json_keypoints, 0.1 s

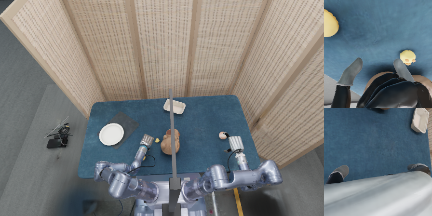R 305 -394 237, 42 49 -77, 89 -5 46, 102, tips -9 66 143, -14 158 146, -23 84 86, -35 87 69, -52 89 61. L 375 135 60, -8 -42 -90, 97 -24 3, 51, tips 30 93 122, 49 135 139, 41 86 80, 48 89 59, 62 90 47. Camera -195 16 1427, 56 1 -83, -2 -100 -3
{"right": {"points": [254.8, -452.7, 328.5, 251.2, -391.2, 208.8, 359.6, -397.7, 264.4], "thumb": [-9.0, 65.9, 142.7], "index": [-13.7, 158.1, 146.5], "middle": [-22.6, 83.9, 86.5], "ring": [-35.1, 86.6, 69.2], "little": [-52.0, 89.2, 60.6]}, "left": {"points": [384.3, 186.1, 168.3, 409.7, 127.0, 60.9, 340.5, 143.9, 58.8], "thumb": [29.7, 93.0, 122.3], "index": [48.7, 135.2, 138.7], "middle": [41.3, 85.8, 79.7], "ring": [47.9, 89.3, 58.9], "little": [62.2, 89.6, 46.9]}}

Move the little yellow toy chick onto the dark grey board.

{"left": {"points": [416.8, 168.4, 162.5, 443.7, 102.3, 58.3, 366.4, 118.2, 58.1], "thumb": [29.3, 93.7, 121.5], "index": [48.8, 134.4, 138.5]}}
